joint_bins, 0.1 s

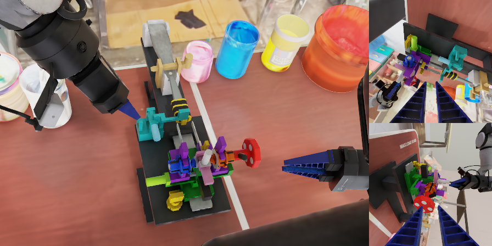R joints 22 -64 7 -117 -143 47 66, 249 -151 267, 29 92 -26, -1 27 96, 29. L joints -67 56 -39 -82 106 92 -56, 392 114 314, -19 -47 -86, 93 19 -31, 19. Camera 38 198 856, 49 -26 -83, -28 -95 14

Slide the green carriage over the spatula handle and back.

135 121 117 127 125 131 129 72 143 138 137 134 148 128 138 44
